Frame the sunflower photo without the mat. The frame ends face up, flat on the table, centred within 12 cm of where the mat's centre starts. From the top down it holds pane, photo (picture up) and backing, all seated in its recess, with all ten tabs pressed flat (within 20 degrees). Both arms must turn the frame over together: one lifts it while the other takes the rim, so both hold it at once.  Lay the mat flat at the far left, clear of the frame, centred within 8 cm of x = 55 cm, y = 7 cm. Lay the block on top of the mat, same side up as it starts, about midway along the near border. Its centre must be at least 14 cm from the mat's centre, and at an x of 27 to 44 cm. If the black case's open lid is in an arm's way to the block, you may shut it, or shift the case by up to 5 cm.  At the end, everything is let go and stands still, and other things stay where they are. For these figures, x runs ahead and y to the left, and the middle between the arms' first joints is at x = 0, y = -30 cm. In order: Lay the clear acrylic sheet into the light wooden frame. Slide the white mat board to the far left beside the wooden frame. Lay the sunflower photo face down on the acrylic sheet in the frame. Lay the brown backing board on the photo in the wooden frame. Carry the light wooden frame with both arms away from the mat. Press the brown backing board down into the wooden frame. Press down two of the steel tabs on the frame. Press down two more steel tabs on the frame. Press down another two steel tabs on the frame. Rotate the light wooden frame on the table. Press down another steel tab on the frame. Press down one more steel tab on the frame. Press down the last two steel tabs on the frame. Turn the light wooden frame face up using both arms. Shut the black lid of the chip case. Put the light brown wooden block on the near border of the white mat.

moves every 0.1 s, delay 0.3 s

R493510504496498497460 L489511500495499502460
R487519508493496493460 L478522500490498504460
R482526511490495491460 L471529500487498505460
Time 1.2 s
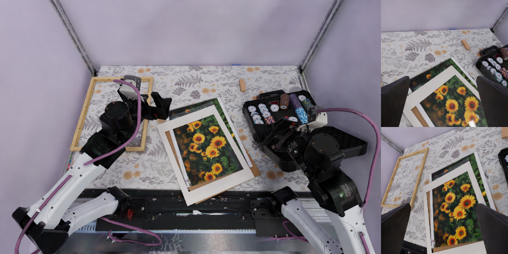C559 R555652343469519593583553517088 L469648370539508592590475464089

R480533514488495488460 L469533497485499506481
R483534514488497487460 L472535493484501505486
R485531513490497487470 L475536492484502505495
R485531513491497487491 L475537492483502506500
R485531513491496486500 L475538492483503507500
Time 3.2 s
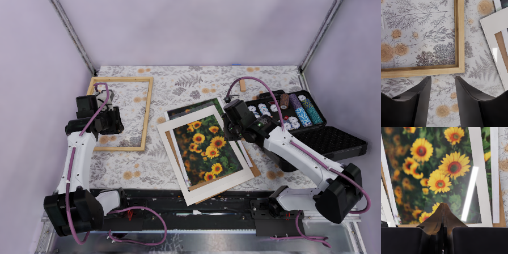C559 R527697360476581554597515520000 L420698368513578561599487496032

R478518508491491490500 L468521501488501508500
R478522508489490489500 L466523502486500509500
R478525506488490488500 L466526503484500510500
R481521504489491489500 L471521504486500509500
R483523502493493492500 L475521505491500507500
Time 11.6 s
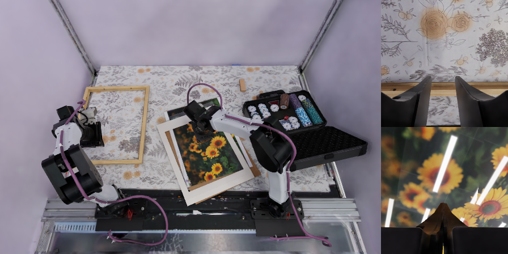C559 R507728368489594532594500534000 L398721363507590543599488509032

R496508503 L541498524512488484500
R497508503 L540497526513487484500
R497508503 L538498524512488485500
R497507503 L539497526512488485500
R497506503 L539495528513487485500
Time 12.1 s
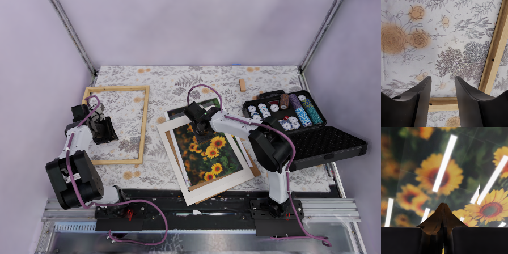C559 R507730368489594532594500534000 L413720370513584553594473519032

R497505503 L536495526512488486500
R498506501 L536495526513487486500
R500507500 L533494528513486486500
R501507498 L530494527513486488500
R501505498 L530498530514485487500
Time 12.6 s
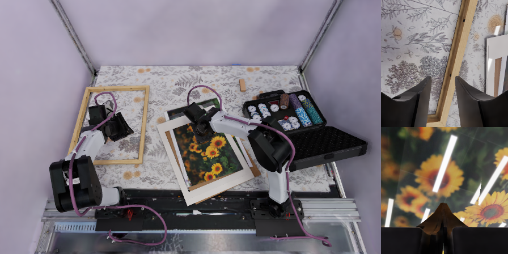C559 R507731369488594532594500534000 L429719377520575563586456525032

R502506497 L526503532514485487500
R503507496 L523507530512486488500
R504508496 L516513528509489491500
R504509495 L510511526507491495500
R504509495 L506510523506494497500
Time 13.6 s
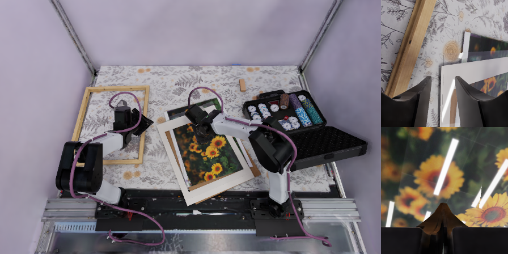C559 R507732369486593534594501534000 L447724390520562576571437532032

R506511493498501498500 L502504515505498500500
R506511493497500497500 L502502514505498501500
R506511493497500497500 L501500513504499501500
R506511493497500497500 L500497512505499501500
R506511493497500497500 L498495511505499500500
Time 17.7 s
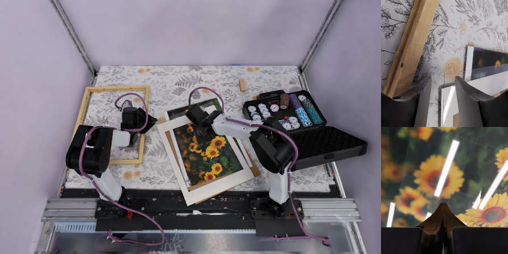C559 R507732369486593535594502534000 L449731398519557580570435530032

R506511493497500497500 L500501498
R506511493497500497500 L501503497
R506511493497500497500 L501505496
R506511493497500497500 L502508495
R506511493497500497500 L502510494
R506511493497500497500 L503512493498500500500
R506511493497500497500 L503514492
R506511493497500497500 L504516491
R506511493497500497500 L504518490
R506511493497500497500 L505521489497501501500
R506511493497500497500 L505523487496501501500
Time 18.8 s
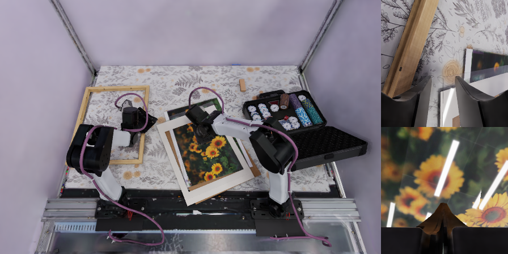C559 R507732369486593535594502534000 L449731398518556581570435530032

R506511493497500497500 L505523487495501501500
R506511493497500497500 L504523485494501501500
R506511493497500497500 L504523485494501501500
R506511493497500497500 L503523484493501501500
R506511493497500497500 L503523484493501502500
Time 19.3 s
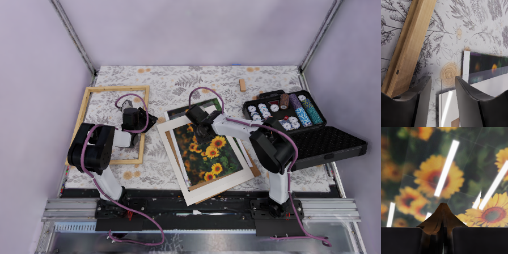C559 R507732369486593535594502534000 L449731399518554582569434528032

R506511493497500497500 L503523484493502501500
R506511493497500497500 L503523485493502501500
R506511493497500497500 L503522485492502501500
R506511493497500497500 L502522485491502502500
R506511493497500497500 L500500500500500500500
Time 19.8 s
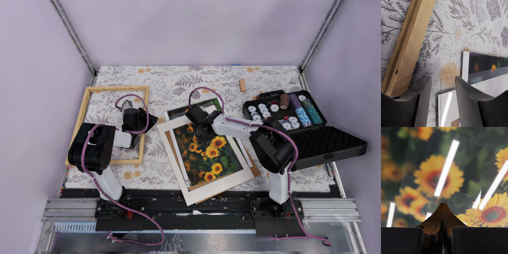C559 R507732369486593535594502534000 L450731399518552584569433527032

R506511493497500497500 L500500500
R506511493497500497500 L500500499
R506511493497500497500 L500500499
R506511493497500497500 L499499499
R506511493497500497500 L499498498
R506511493497500497500 L499498498
R506511493497500497500 L501500492494501501500
R506511493497500497500 L502501485490502502500
R506511493497500497500 L507501487490501502500
R506511493497500497500 L511499491491501502500
R506511493497500497500 L513499498494501501500
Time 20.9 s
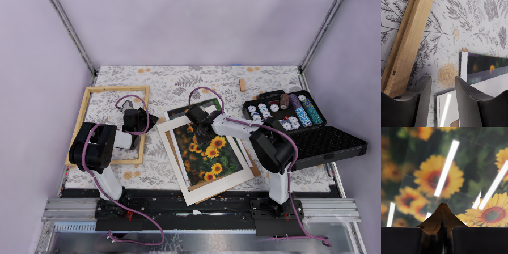C559 R507732369486593535594502534000 L450731399518552583569433527031

R506511493497500497500 L514499501495501501500
R506511493497500497500 L514498503496500500500
R506511493497500497500 L514497505
R506511493497500497500 L516497506
R505511492497500497500 L518496507
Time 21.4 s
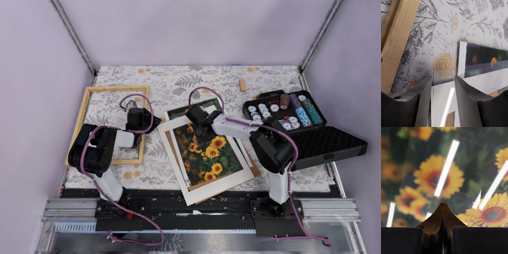C559 R507732369486593535594502534000 L454731397518557580571436530031

R505511492496500497500 L514490506
R505511492496500498500 L509485504
R504511491496500498500 L513480490
R504511491496500498500 L519475477
R504511491496500498500 L519475478501502498500
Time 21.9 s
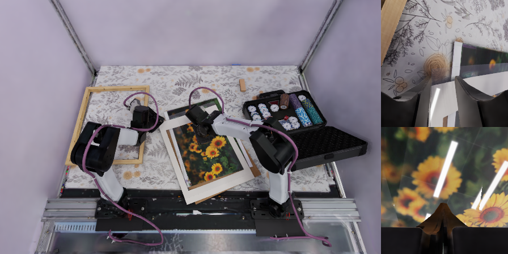C559 R507732369487593536594500534000 L457731399515559579571438532031

R504511491496500498500 L520474474503501497500
R504512491496499498500 L519472477505499496500
R504511491496499498500 L516471485507499495500
R504511491496499498500 L519469481507499495500
R504511491496499498500 L520467481508498494500
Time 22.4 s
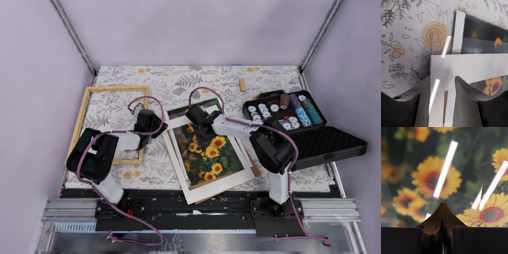C559 R507732369487592536594500534000 L462732387515565575574442535032

R504511491496499498500 L518468487509498494500
R504511491496499498500 L521466484509498493500
R504511491496499498500 L522465484510497492500
R504511491496499498500 L520467488509498492500
R504511491496499498500 L522466485509498491500
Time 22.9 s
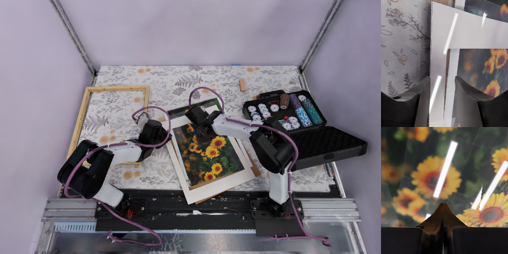C559 R507732369487592536594500533000 L467731375515566573576445534032

R503511491496499498500 L521466488509497490500
R503511491496499498500 L521468488508497490500
R504511491496499498500 L521469489508497490500
R504511491496499498500 L519468494508497490500
R503511491496499498500 L519469496508497490500
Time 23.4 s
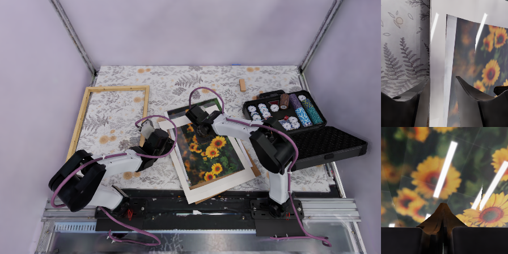C559 R507732369487592536594500533000 L472729364514566574578446533032

R503511491496499498500 L517469501507497489500
R503511491496499498500 L517469503507497488500
R503511491496499498500 L517469504507498488500
R503511491496499498500 L518469503508498488500
R504511491496499498500 L519468503508499488500
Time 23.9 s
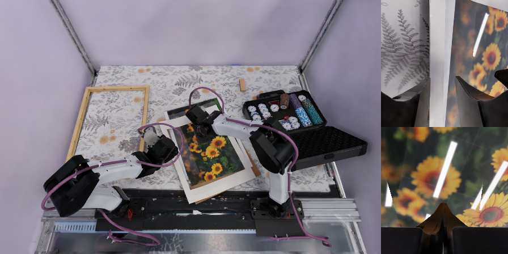C559 R508732369487592536594500533000 L474728358512565575578447534032

R503511491496499498500 L520468503508498488500
R503511491496499498500 L520469503507499488500
R503511491496499498500 L519469505507498487500
R503511491496499498500 L518468509507498487500
R503511491496499498500 L517467511508498487500
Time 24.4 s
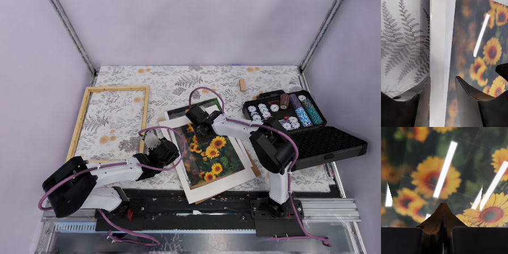C559 R508732369487592536594500533000 L476728355512565575579448533032

R503511491496499498500 L517467512508499487500
R503511491496499498500 L517467512508499487500
R503511491496499498500 L517467512508499487500
R503511491496499498500 L517469512508499488500
R503511491496499498500 L516475511506499490500
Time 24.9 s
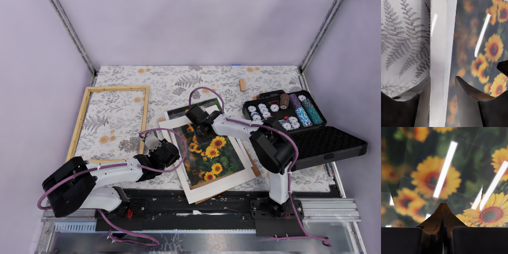C559 R508732369487592536594500533000 L476728354512565575578447534032

R503511491496499498500 L514480510505500492500
R503511491495499498500 L513483509504500493500
R503511491495499498500 L510488507504500495500
R503511490495499499500 L506493504502500497500
R502511490495499499500 L503496502
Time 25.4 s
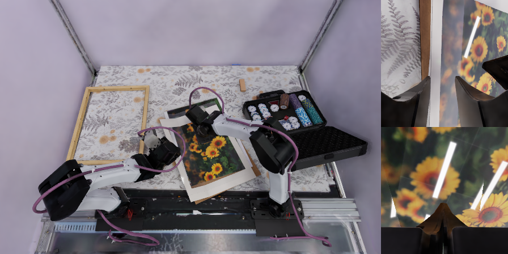C559 R508732369488592537594499533000 L479722356516560578573440532032

R502511490495499499500
R502511490495499499500
R502511490495499499500
R502511490495499499500
R502511490495499499500 L499502500
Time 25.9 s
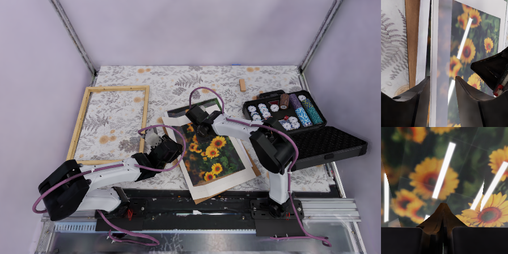C559 R508732370488592537594499533000 L480720357517559579572437531032

R502511490495499499500
R502511490495499499500
R502511490495499499500
R502511490495499499500
R502511490495499499500
R502511490495499499500
R502511490495499499500
R502511490495499499500
R502511490495499499500 L493503513
R502511490495499499500 L487505526
R502511490495499499500 L485505532
R503511489494499499500 L482504538
R503511488494499498500 L485502538502503500500
R503511488494499498500 L487501535502504500500
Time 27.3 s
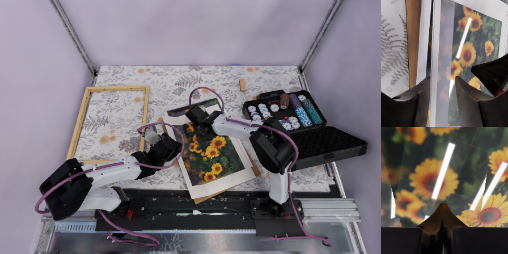C559 R508732370488592538594499533000 L477722362516560578570438534032

R503511488494499498500 L486502536502504500500
R503511488494499498500 L487502537502505501500
R503511488494499498500 L488502534502505501500
R503511488494499498500 L486503536502505501500
R503511488494499498500 L486503535502506501500
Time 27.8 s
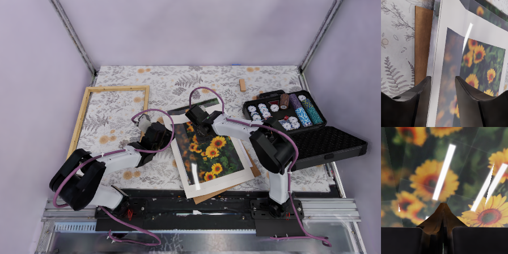C559 R508732370488592538595499533000 L471724377515560579569437535032

R503511487494499498500 L487503532501505501500
R503511487494499498500 L488504530501505501500
R503511487493499498500 L489505524500505501500
R503511488494499498500 L490511511497505503500
R503511487494498498500 L486521505494504504500
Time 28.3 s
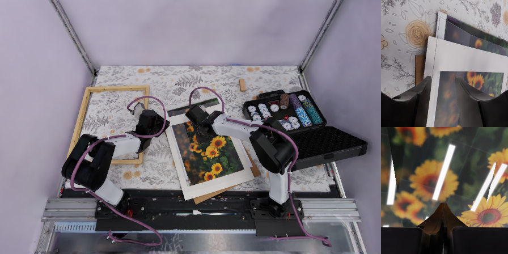C559 R508732370488592538595499532000 L464723393515556581568434532032

R503511487494498498500 L485524501492503505500
R503511488494498498500 L486524502492503505500
R503511487493499498500 L486523500492502505500
R503511487494499498500 L488523497492502505500
R503511487494498498500 L489523495492502505500
